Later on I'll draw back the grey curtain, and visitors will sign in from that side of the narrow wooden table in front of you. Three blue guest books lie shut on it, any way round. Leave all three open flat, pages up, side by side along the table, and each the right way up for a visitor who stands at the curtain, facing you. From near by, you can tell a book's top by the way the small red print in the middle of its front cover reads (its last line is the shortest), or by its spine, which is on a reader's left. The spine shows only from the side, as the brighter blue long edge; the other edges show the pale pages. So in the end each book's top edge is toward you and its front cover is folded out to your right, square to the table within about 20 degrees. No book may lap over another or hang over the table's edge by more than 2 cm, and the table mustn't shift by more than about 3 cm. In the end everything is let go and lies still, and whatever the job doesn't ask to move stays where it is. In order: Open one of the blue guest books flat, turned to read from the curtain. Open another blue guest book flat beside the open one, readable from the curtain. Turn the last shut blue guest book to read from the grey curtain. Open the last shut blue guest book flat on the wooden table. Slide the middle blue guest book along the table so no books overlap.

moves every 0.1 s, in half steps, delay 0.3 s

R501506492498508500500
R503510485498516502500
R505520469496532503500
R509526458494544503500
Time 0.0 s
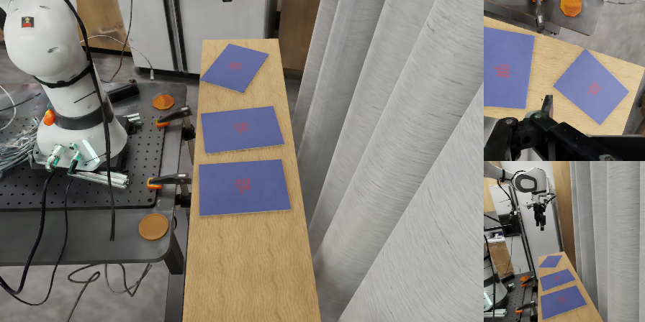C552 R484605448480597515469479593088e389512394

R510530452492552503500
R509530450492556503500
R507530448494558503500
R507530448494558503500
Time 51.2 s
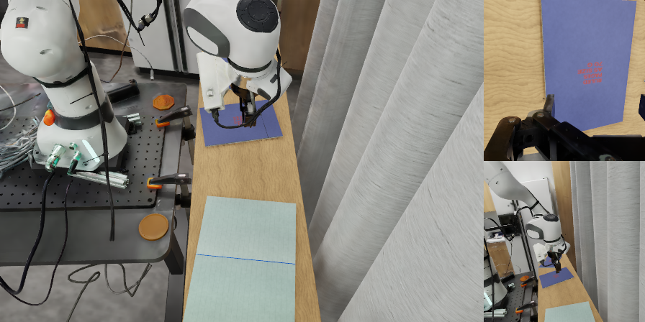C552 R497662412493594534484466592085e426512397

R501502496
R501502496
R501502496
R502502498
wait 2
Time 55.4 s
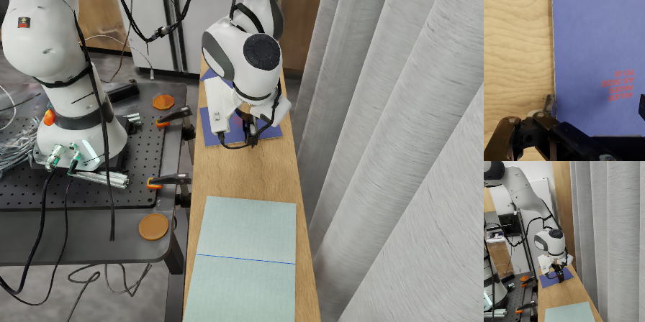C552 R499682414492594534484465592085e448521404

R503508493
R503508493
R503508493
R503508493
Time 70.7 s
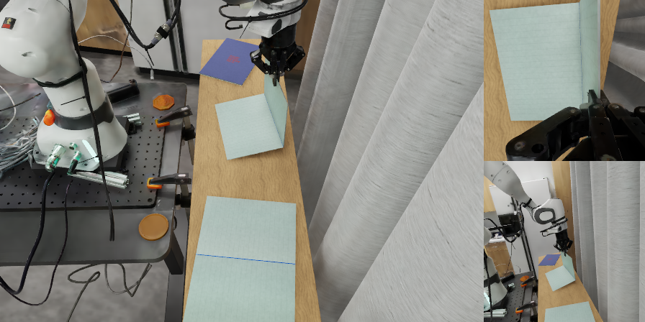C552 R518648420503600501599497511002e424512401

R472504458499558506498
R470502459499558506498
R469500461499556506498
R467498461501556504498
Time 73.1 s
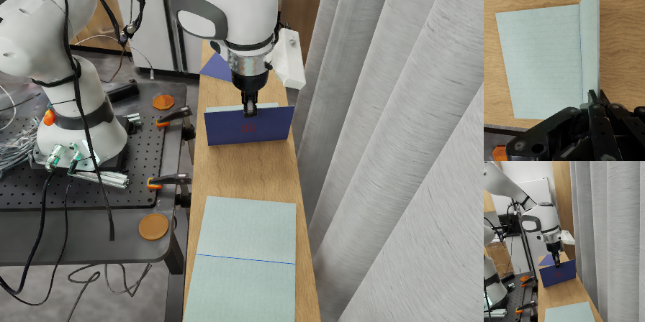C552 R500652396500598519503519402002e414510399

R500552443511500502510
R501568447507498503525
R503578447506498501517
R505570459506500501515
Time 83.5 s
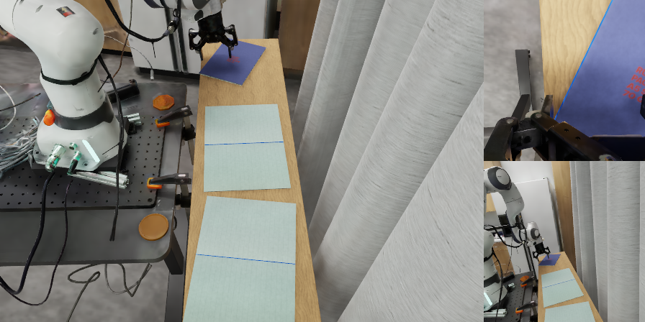C552 R476683489508600500600492503087e437526434

R503510504e487508521
R503510504e484508523
R499510504
R497510505
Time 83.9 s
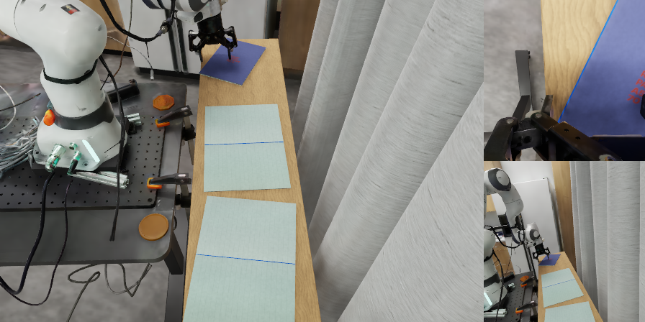C552 R475685490508600500600492503087e435527437

R500510502
R502510502
R502508502e490506514
R501506504e490506514
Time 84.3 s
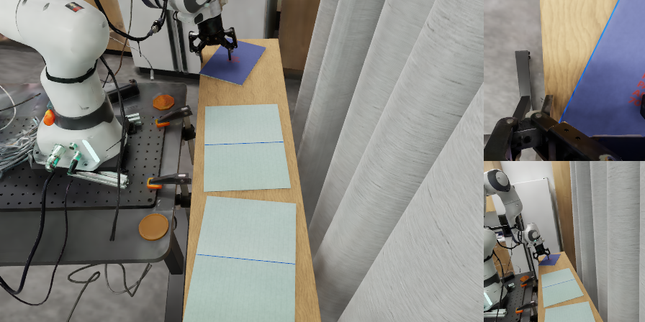C552 R475685490508600500600492503087e433527439

R499504504
R499504504
R500502502
R502502502
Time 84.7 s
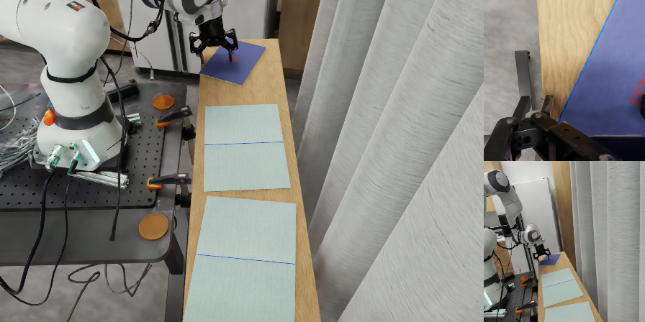C552 R476686490508600500600492503087e433528441

R502504502
R500506502
R500506502
R498506502
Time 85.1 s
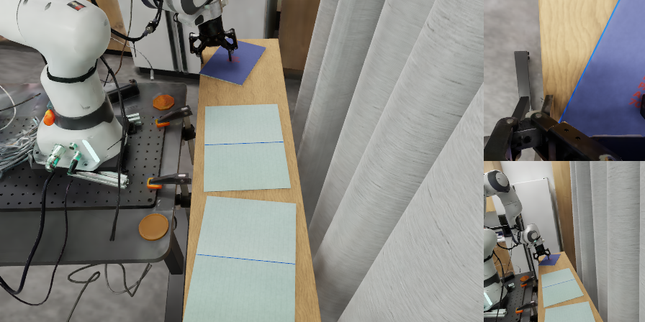C552 R476687490509600500600491503087e432528441

R498506500
R498506500
R498506500
R498506500
R498506500
R498506500
R501502496
R504498489
R508498478500498500500
R514498467500494500500
R520498456500486500500
R525498445498480502500
R529498434498472502500
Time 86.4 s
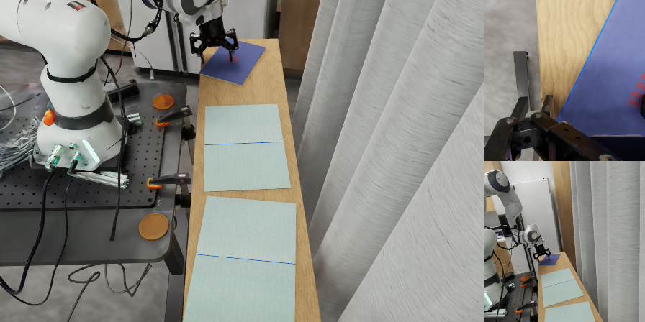C552 R476687490509600500600491504087e432528441

R530498430498466502500
R500500500500500500500
R500500500500500500500
R493498505
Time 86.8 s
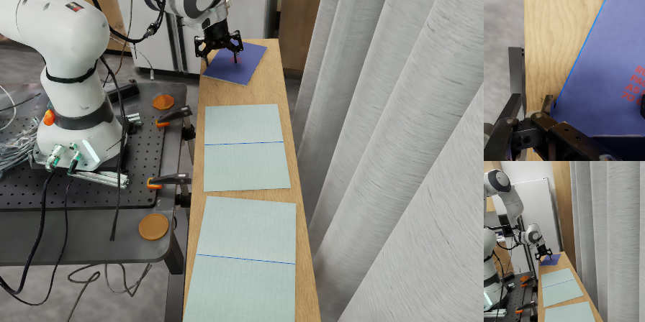C552 R480686487510600501599490511087e434528440

R494498503
R494498503
R496498501
hold
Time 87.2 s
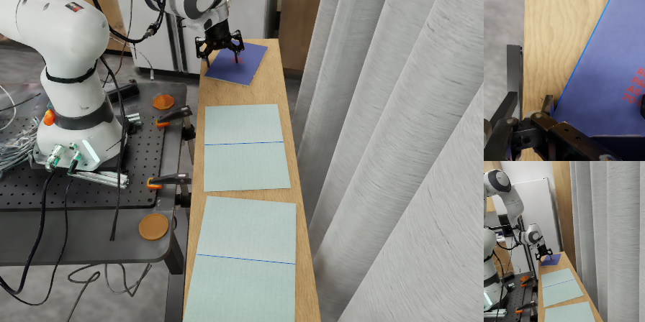C552 R481686487510600502599490514087e434528440

R496496501
R496494501
R501494494498498502500
R506494487498494502500
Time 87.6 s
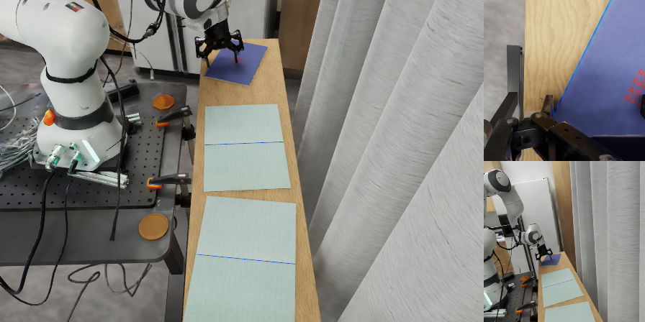C552 R480686487510599502599490513087e434528440

R506494487498494502500
R509494482498490502500
R509494480498486502500
R510494478499484504500
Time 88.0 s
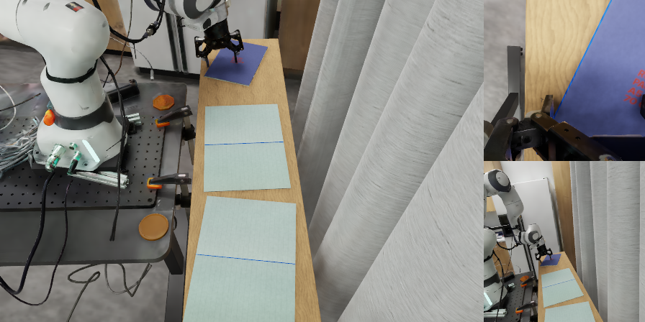C552 R480686487510599502599490512087e434528440

R510494476499484504500
R508494476498486502500
R510494474498486502500
R508494474498484502500
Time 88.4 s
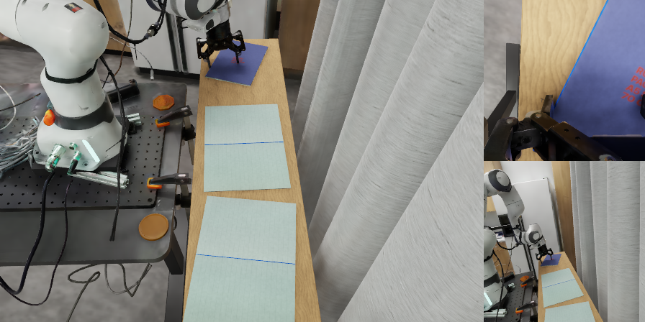C552 R482686486509600502598490516087e435528439

R508494474498482502500
R509494472498482502500
R506494475498484502500
R507494472498484500500
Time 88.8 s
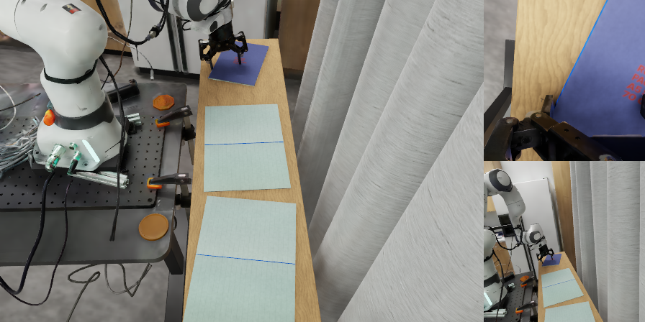C552 R484686484509600502598491520087e437528438

R507494472498484500500
R507494470500484500500
R510494468500482502500
R507494472500484502500
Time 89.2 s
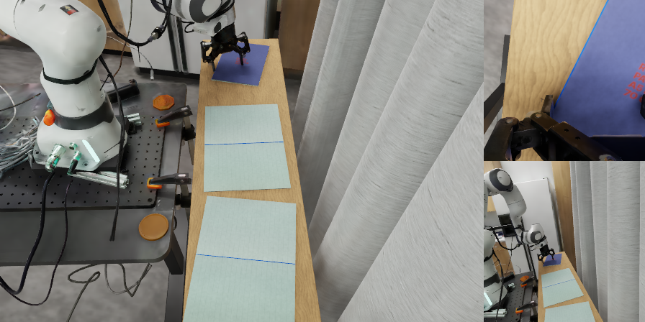C552 R485686482509600502596491525087e438528437

R509494472500484502500
R509494472500484500500
R509494472500482500500
R509494472500482500500
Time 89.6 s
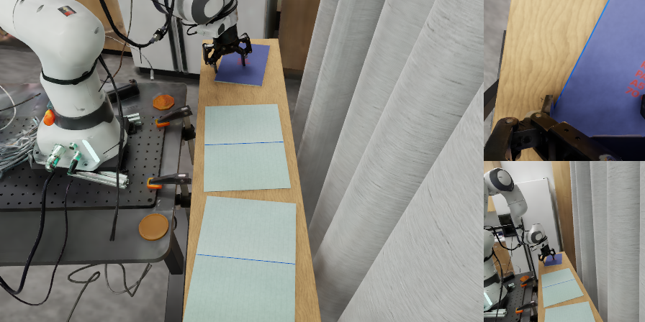C552 R487687481508600502595491530087e440528436

R506494477500486500500
R506494477500486500500
R508494476500484500500
R510494476500482502500
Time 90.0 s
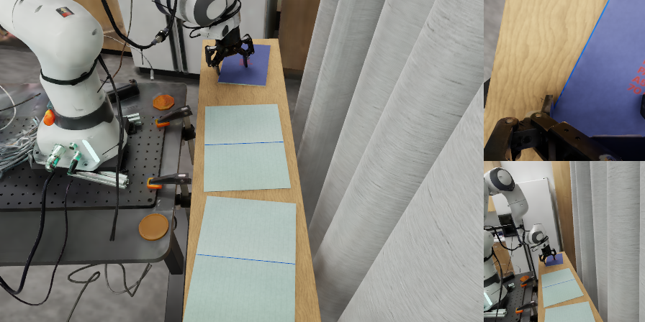C552 R488687479508600502594491534087e441528434

R512494474500482502500
R510494478500484500500
R510492478500484500500
R509492482500484500500
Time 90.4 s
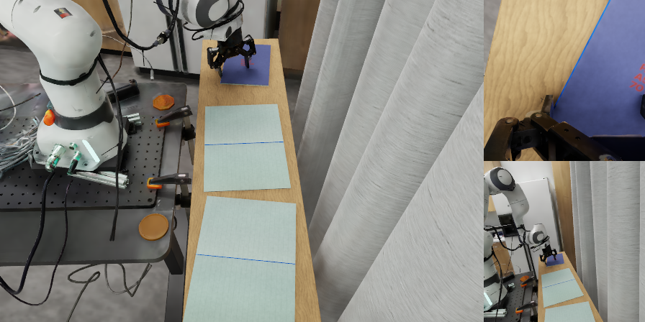C552 R490687477508600503592492538087e442528433

R511494482502482500500
R513492479502482500500
R511492482502484500500
R511494484502484500500
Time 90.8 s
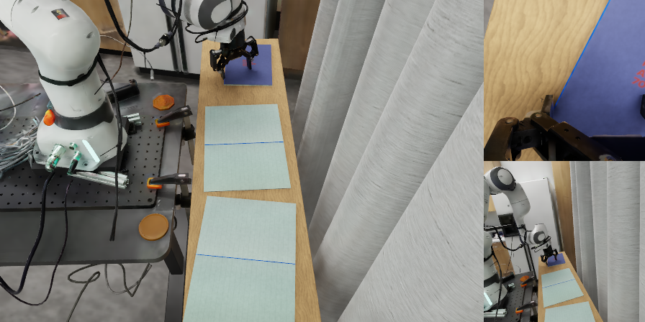C552 R492687475508600503590492543087e444528432

R512492486502484500500
R514492487502482500500
R516492485500482500500
R514492489500484500500
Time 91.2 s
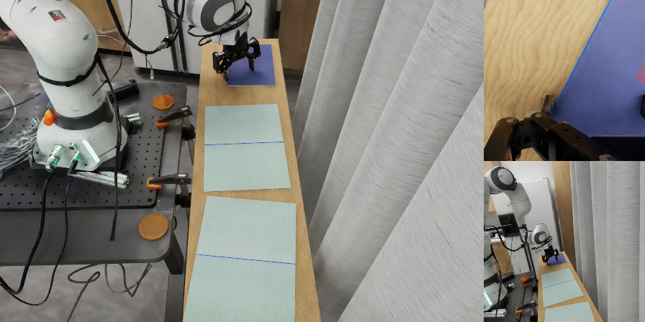C552 R494687473507600503588492547087e445528430

R515492491500484500500
R517494491500484500500
R518494489500482500500
R522494486500482500500
